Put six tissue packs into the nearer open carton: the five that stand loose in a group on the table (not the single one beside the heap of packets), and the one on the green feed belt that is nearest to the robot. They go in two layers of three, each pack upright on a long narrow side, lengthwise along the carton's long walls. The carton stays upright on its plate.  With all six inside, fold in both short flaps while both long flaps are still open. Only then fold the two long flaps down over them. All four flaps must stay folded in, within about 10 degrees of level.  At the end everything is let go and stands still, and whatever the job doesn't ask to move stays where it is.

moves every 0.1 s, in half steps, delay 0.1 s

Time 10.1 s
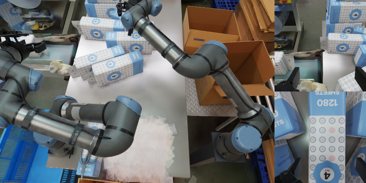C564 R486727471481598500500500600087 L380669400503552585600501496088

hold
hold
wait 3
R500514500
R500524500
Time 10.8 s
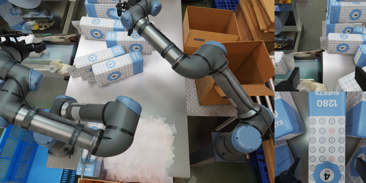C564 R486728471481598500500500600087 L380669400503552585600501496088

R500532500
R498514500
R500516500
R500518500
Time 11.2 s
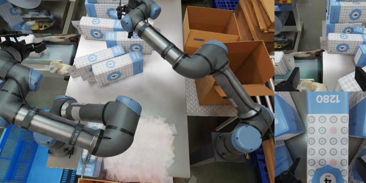C564 R486733471481598499500501600087 L380669400503552585600501496088

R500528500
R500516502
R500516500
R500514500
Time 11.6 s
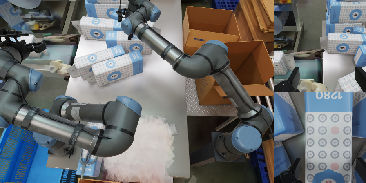C564 R485738471481598499500501600087 L380669400503552585600501496088

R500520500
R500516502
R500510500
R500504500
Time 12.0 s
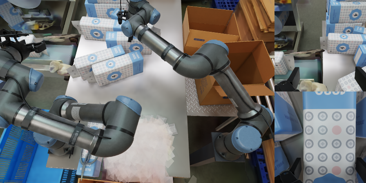C564 R485742471481598499500501600087 L380669400503552585600501496088

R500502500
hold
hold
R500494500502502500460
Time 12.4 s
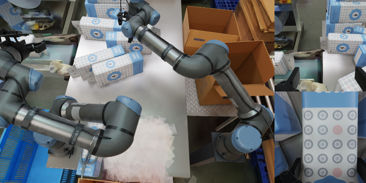C564 R486743471481598499500501600087 L380669400503552585600501496088

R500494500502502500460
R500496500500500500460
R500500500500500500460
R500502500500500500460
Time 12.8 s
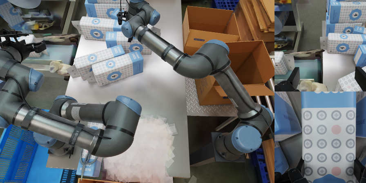C564 R485742471481598500500500600074 L380669400503552585600501496088

R502502502500500500460
hold
hold
hold
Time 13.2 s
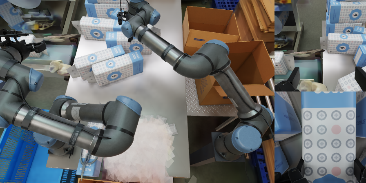C564 R486743471481598500500500600074 L380669400503552585600501496088

hold
R500488500
R500476500
R500472500
R500472500
R500472500
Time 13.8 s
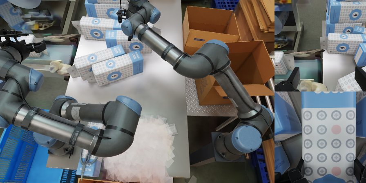C564 R486739471481598500500500600074 L380669400503552585600501496088

R500474500
R500486500
R500496500
hold
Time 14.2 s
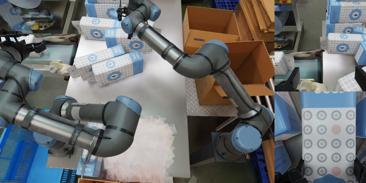C564 R486735471481598500500500600074 L380669400503552585600501496088

hold
R515486501
R556448503
R617398503
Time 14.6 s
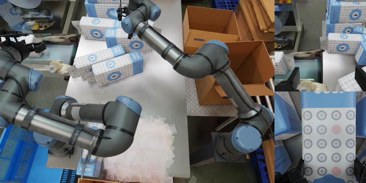C564 R487734471481598499500501600074 L380669400503552585600501496088

R674350494
R713334475
R731334452
R731352431
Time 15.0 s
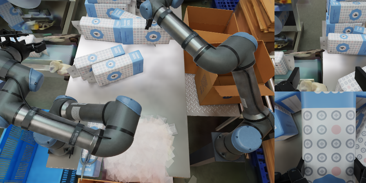C564 R519710469481598499500501600074 L380669400503552585600501496088

R708378419
R666410424
R605444446
R548474474
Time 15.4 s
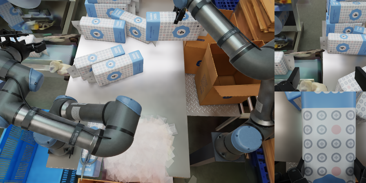C564 R554689456481598500500500600074 L380669400503552585600501496088

R511492492
hold
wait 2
R519500502
R571502510502498502490
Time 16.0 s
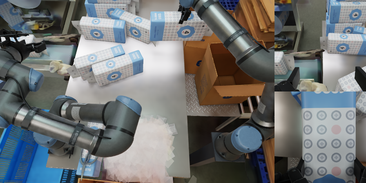C564 R558687454481598500500500600074 L380669400503552585600501496088

R648504517507498503490
R719504515511498504490
R769508497513498504490
R794514471515498503490
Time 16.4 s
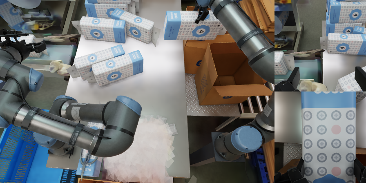C564 R586688456479598503499496600074 L380669400503552585600501496088

R800520442517498503490
R785524416518498500490
R753526398518498498490
R707526395516498497490
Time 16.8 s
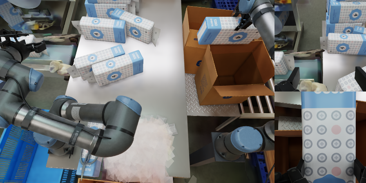C564 R639692445478597513498486599074 L380669400503552585600501496088

R655522410511500496490
R594514440505500497490
R540506474
R509502494
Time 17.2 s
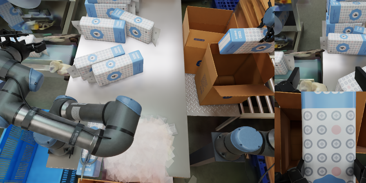C564 R665696430480596519497480598074 L380669400503552585600501496088

hold
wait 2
R502514508
R503556524
R504612542
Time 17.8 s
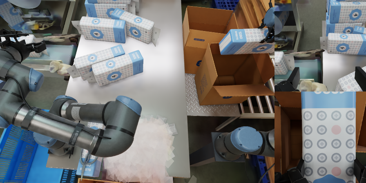C564 R666697430480596519497480598074 L380669400503552585600501496088

R506664550
R503690544
R502698532
R499682516
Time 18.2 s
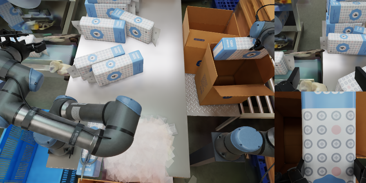C564 R667726438480596520497479598074 L380669400503552585600501496088

R499648504
R497598496
R500544498
R500512500
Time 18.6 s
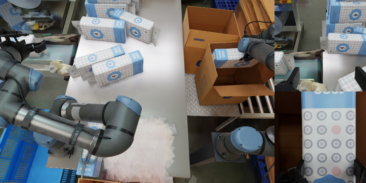C564 R666750439480596519497480598074 L380669400503552585600501496088

hold
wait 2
R500514500
R500526502
R500534502
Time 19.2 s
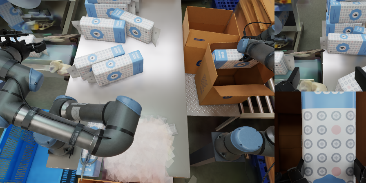C564 R666752439480596519497480598074 L380669400503552585600501496088

R500534502
R500532500
R500534500
R500534500
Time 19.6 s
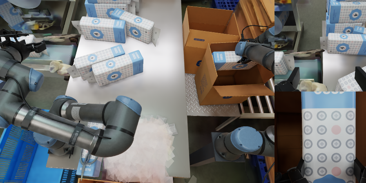C564 R666758440480596519497480598074 L380669400503552585600501496088

R500534500
R500534500
R500534500
R500534500
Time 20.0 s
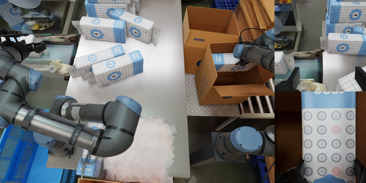C564 R666764440480596519497480598074 L380669400503552585600501496088

R500532500
R498534500
R498534500
R500536500
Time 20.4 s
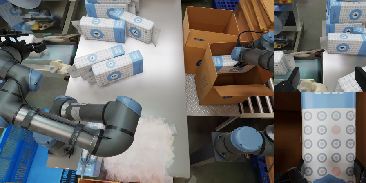C564 R666769440480596519497480598074 L380669400503552585600501496088

R500534500
R500534500
R500532500
R500534500
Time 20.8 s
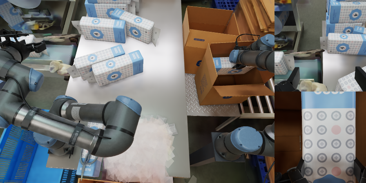C564 R666775441480596519497480598074 L380669400503552585600501496088

R500534500
R500534500
R500534500
R500534500
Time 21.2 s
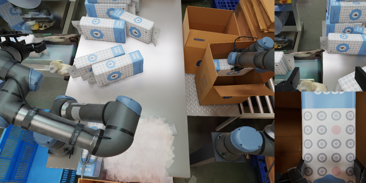C564 R666781441480596519497480598074 L380669400503552585600501496088

R500534500
R500532500
R500534500
R500534500
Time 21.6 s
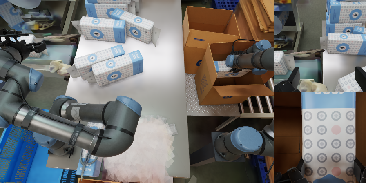C564 R666787441480596519497480598074 L380669400503552585600501496088

R500534500
R500532500
R498534502
R498534502
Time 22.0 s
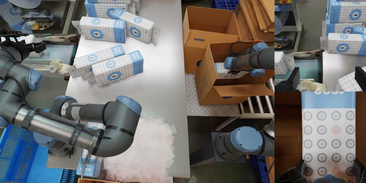C564 R666793441480596519497480598074 L380669400503552585600501496088

R500532502
R500532502
R500532502
R500534502
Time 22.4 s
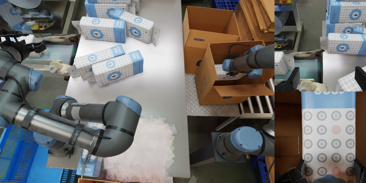C564 R666799442480596519497480598074 L380669400503552585600501496088

R500532502
R500532502
R500532502
R500532502
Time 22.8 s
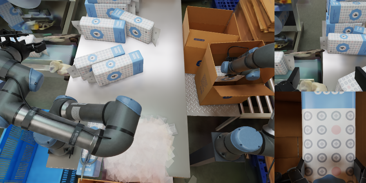C564 R666805442480596519497480598074 L380669400503552585600501496088

R500532502
R500532502
R500532502
R500532502
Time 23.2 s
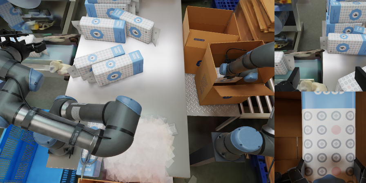C564 R666811442480596519497480598074 L380669400503552585600501496088

R500532502
R500526502
R500520502
R500516500
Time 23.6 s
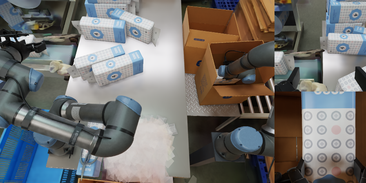C564 R666816443480596519497480598074 L380669400503552585600501496088

R500518500
R500512500
R498506500
R500504498500500500514
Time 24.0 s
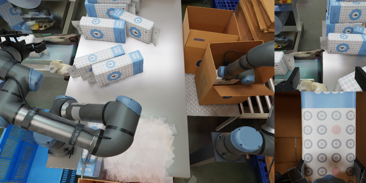C564 R666818443480596520497479598074 L380669400503552585600501496088

R500504498500500500514
R499504496500500500514
R499502496500500500509
hold
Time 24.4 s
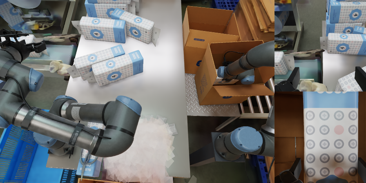C564 R666818443480596520497479598088 L380669400503552585600501496088

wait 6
R502490498
R505478495
R507470495
R507468495
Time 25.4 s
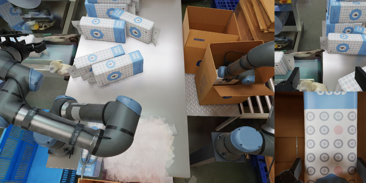C564 R667816442480596520497479598088 L380669400503552585600501496088

R507468493
R505470493
R504472489
R503474483
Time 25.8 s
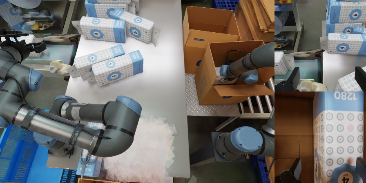C564 R668811441480596520497479598088 L380669400503552585600501496088

R502474481
R502484489
R502492498
hold
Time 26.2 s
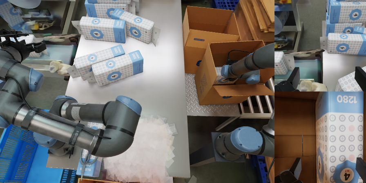C564 R668808438480596520497479598088 L380669400503552585600501496088

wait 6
R500494502
R501476504498500498500
R501448506
R502420508495500495500
R503396505493500495500
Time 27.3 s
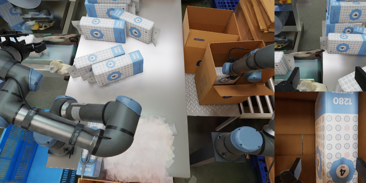C564 R668802439481596519497480598088 L380669400503552585600501496088

R502374500490502492500
R502354489492502491500
R499340476492502491500
R499330464492500491500
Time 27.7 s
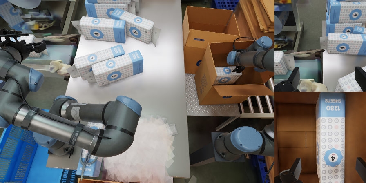C564 R669778438486598513497486599088 L380669400503552585600501496088

R498326447490500490500
R497326433490500490500
R496330419490502490500
R496340409492502489500
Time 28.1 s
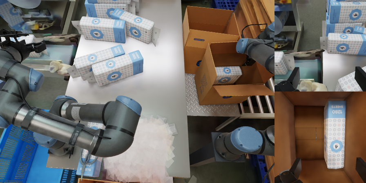C564 R668747427491599507496493600088 L380669400503552585600501496088

R497354403492500489500
R499372402492500491500
R498392411495500493500
R500412420495500495500
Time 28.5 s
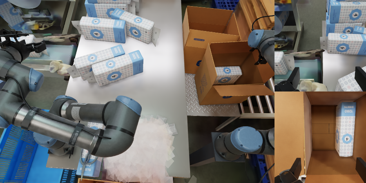C564 R668721410497600502496498600088 L380669400503552585600501496088

R500436439497500495500
R500462461
R499486484
R501500496
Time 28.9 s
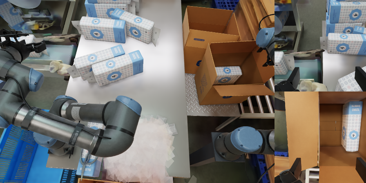C564 R668709400500600500496500600088 L380669400503552585600501496088

hold
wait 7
R490498512
R462494542500496500500
R416488590500492502500
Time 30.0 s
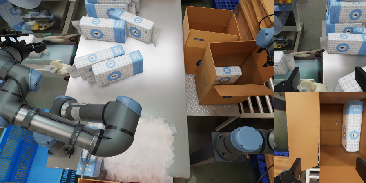C564 R667710401500600500496500600088 L380669400503552585600501496088

R363488630500488502500
R307490655500486502500
R249496663500484502500
R323498605500490502500
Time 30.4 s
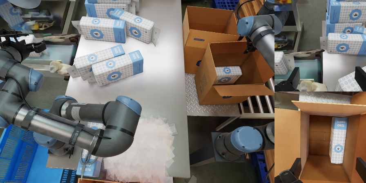C564 R640708424499600500489500599088 L380669400503552585600501496088

R292508593500488502500
R233518584500486502500
R260514573500486502500
R249524542499488504500
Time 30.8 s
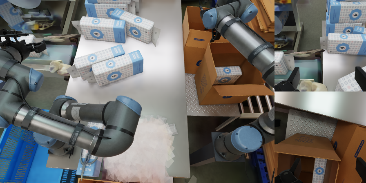C564 R597710443498600500480499598088 L380669400503552585600501496088

R205534516499486504500
R237530510498488502500
R251536479498488500500
R235544451498488502500
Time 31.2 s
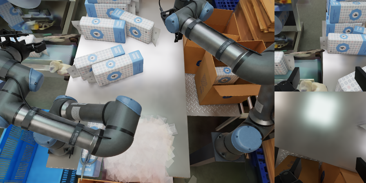C564 R551715446496600500473500596088 L380669400503552585600501496088

R264538454500488502500
R302538440498490502500
R316538429498490500500
R290544408498490500500
